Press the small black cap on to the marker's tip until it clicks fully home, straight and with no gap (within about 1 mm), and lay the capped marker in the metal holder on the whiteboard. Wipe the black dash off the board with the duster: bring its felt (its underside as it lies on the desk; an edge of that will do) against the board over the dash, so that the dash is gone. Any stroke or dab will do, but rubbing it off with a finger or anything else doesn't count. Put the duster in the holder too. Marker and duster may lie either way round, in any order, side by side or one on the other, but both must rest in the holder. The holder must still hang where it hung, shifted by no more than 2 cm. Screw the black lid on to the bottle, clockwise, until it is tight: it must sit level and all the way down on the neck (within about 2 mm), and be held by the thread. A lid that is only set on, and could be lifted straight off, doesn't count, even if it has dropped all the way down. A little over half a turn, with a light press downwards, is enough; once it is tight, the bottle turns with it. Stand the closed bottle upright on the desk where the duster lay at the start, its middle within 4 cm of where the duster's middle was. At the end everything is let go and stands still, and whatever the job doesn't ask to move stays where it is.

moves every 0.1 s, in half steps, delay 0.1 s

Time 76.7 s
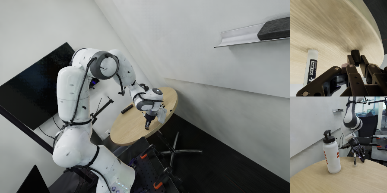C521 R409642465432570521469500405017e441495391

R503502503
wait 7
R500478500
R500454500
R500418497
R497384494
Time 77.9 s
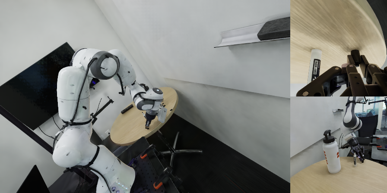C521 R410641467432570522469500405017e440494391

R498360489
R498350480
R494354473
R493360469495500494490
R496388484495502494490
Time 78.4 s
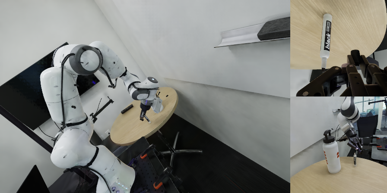C521 R411619470431569522470501404017e430482386

R500414503495502494490
R502448523
R504470537
R506482541
R503490530
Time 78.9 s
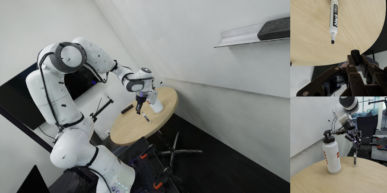C521 R413608474434572521470500405017e419475384

R505498526
R505504523
R506504521
R505504520
R506504519
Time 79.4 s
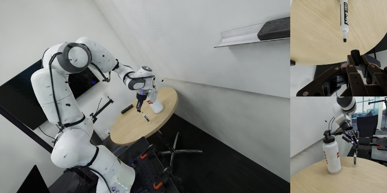C521 R414607479433571521470500405017e423478386

R505506517
R505506517
R507506516
R505504511
R503502506
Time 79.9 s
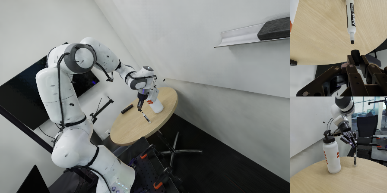C521 R415609482432570521470500405017e426480388

hold
hold
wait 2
R503502497
R503506497
R503510497
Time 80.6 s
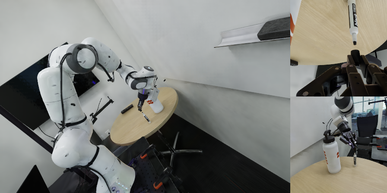C521 R415609483432570521470500405017e427481388

R502512496
R500514497
R499516499
R499522499
R499526499
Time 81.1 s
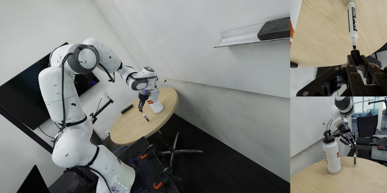C521 R416611483433571521470499405017e427482389

R497530500
R497528500
R499526501
R499524501
R500522503
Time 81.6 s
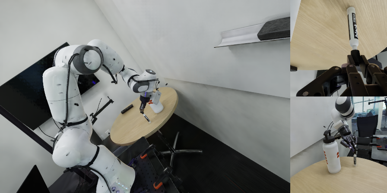C521 R415616483433571521469499405017e430484390

R499520501
R499518501
R500514500
R499510501
R499510499
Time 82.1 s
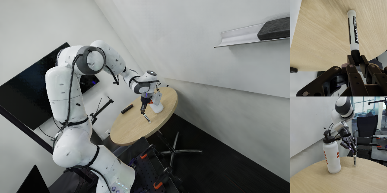C521 R416618483433571521469499405017e431485391

R499510499
R499510499
R499510499
R499510499
R499510499
R499510499
R499510499
R499510499
R499510499
R499510499
R499480499499500496490
R499450499495502494490
R500408492489506488490
R502368484482510484490
R508348471478512479490
R513344458477514478490
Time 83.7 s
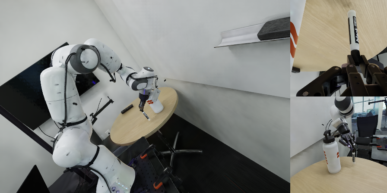C521 R417610485436574520467496406017e425481390

R526370443477516478490
R536396433475518479490
R546424426477520481490
R553442422477520481490
R561452418477518481490
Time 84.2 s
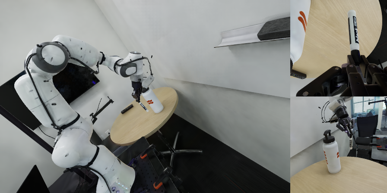C521 R425589480448584515459490409017e404469385

R563454419477518481490
R563452421477518481490
R562450426478518479490
R562448428478518479490
R560446430479518478490
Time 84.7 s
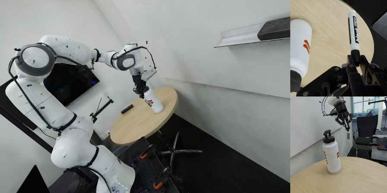C521 R439583469460591509448486416017e395466382

R562444431481518480490
R562444431481518480490
R562446431481518480490
R560446433481520480490
R560448433482520481490
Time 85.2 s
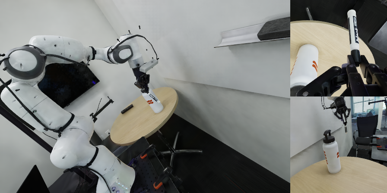C521 R453575459474597503439486422017e389465380

R559448434482520481490
R560448433484520480490
R560448435484520480490
R559448434485520478490
R559448434486522480490
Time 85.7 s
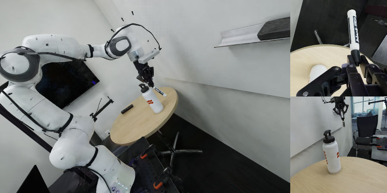C521 R467567450488599497429490430017e386464379

R559450434486522480490
R559450434486522480490
R559450437488522478490
R560452438488522478490
R561452440489520477490
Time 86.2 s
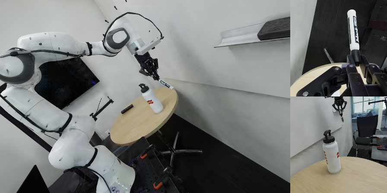C521 R481559440501600491421495439017e383464379

R564454440491520476490
R564454440491520476490
R564454440492522474490
R564454440492522474490
R564454443492522474490
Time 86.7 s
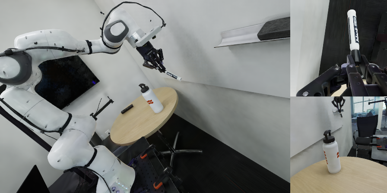C521 R494551430514598486415505448017e383464379

R563454441494520473490
R564454443495520474490
R564456440495520474490e496500496
R564456440495520474490
R564456443497520473490
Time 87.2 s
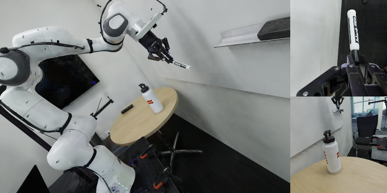C521 R508543420529594480412518456017e384464378

R564458448498520474490
R565460450498520474490
R568462447501520475490
R571464447501518475490
R572464446501518475490
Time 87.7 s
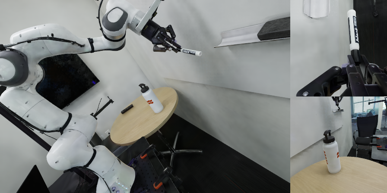C521 R521534411542587475412532464017e385464377

R572470446502518476490
R574476447504518475490
R574490447504518475490
R574504444504516475490
R574518444504516475490
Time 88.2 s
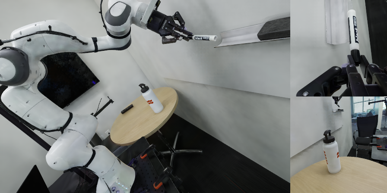C521 R535528401554579470416547472017e389464376

R573528443505516473490
R568532447506516475490
R561534451508514473490
R551528458508514473490
R541524462508514473490
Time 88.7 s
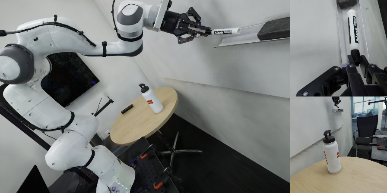C521 R549532392565569467424561479017e398465372

R524516472506512480490
R510514482506508489490
R503514489504506496490
R502516490503504497490
R502520490
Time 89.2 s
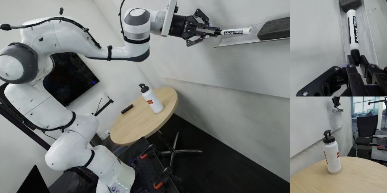C521 R553536390569563466429568482017e403466370

R502524493
R499518493
R500518494
R500516494
R500518494
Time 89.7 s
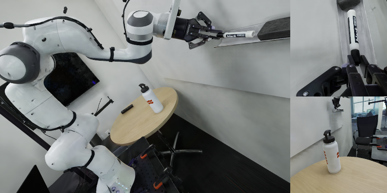C521 R554539389569563466429568482017e405467370

R502518496
R499512496
R499506496
R497500494
R497498494
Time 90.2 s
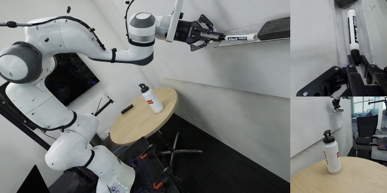C521 R555542389569563466429568482017e406467369

R497498494
R497498494
R497498494
R497498494
R497498494
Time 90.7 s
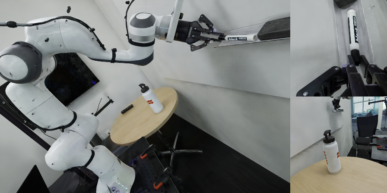C521 R555542389569563466429569484017e406467369

R496498496
R497498497
R496498498
hold
hold
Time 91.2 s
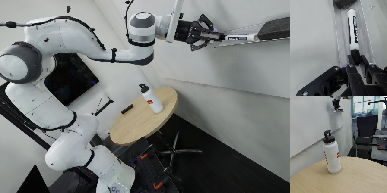C521 R555542389569563466429569484017e406467369

R496500498
R497500497
R497500497
R497500497500502500514
R496500498500502500513
R496500498500500500513
R496500498500500500505
hold
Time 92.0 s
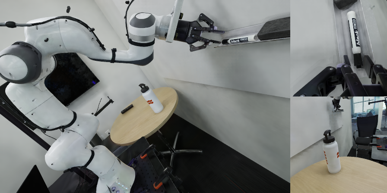C521 R555542389569563465429569485030e406467369

hold
hold
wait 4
R480480508
R459460514
R432440518500500500517
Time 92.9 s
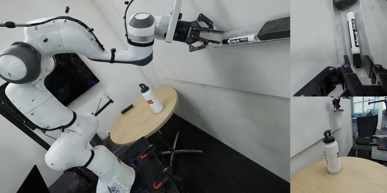C521 R554541389570563465430569485029e404466370

R410426516499500501517
R401426508497500503540
R398432500496498501537
R425456496497498503529
R451478494497498503520
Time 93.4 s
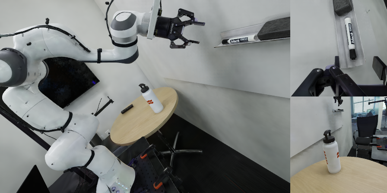C521 R541528391570562465430570486063e388464376

R475496496500496503510
R492506500501496504500
R498508504503496506500
R501504507503496506500
R504502510501496504500
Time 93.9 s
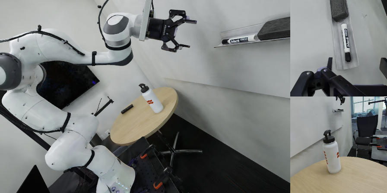C521 R536527390570562463430570485078e381464378

R504500510
R504500507
R504500504
R506500503
R506500500
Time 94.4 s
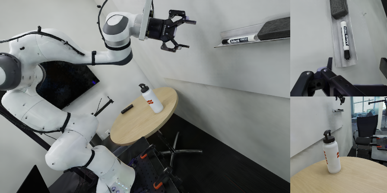C521 R536527391570563465430569484078e381464378

R506500500
R506500500
R504500502
hold
hold
hold
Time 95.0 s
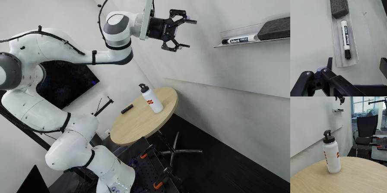C521 R536527391570563465430569485078e381464378

hold
hold
hold
hold
hold
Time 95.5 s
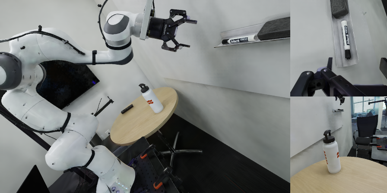C521 R536527391570563465430569485078e381464378

hold
hold
hold
hold
hold
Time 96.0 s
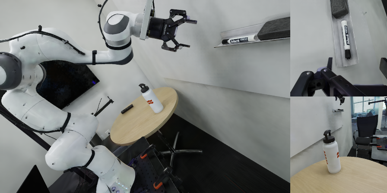C521 R536527391570563465430569485078e381464378

hold
hold
hold
hold
hold
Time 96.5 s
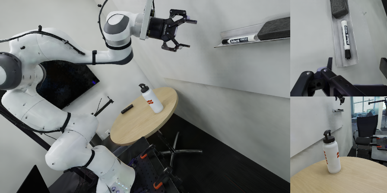C521 R536527391570563465430569485078e381464378

done
